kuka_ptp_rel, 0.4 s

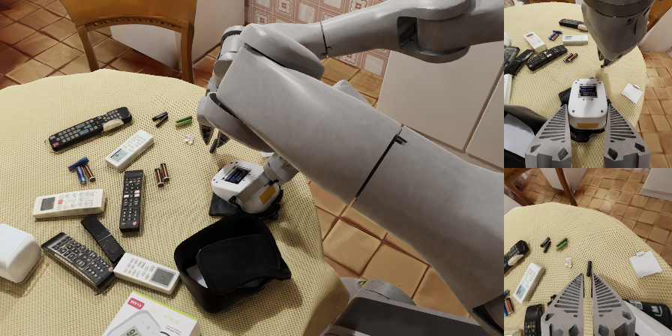R joints 4 -5 -95 -46 162 15 -63, 696 -48 46, 34 -9 -94, -80 -55 -24, 17. L joints -32 8 133 -110 -163 -29 55, 527 -7 63, 50 5 -86, 10 -99 0, 92. Camera 90 507 865, 44 -50 -75, -75 -66 0

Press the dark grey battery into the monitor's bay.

R: PTP_REL {A1 -0.37, A2 0.75, A3 -0.04, A4 2.90, A5 0.06, A6 -1.93, A7 0.94}
R: GRIP(18.0)
L: GRIP(52.6)
